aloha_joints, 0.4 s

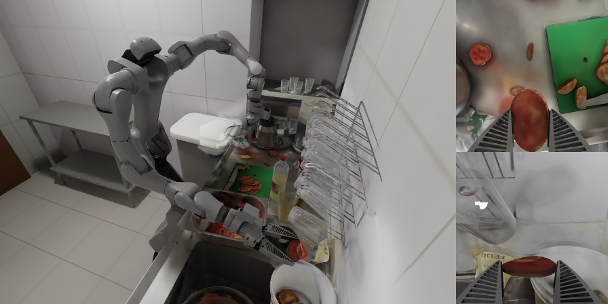R joints -72 -3 11 -96 2 -18 8, 710 -340 206, 98 -5 -21, -6 -100 -1, 78. L joints -59 70 152 -106 -132 57 30, 389 366 172, 1 -2 -100, -14 -99 2, 54. Camera 656 -802 878, -28 77 -56, 94 34 0
[-1.024, 1.220, 2.657, -1.845, -2.303, 0.988, 0.529, 0.45, -1.249, -0.055, 0.199, -1.683, 0.043, -0.313, 0.135, 0.65]

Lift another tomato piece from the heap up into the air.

[-1.050, 1.163, 2.561, -1.918, -2.040, 1.161, 0.291, 0.43, -1.143, -0.076, 0.236, -1.552, 0.038, -0.287, 0.093, 0.60]
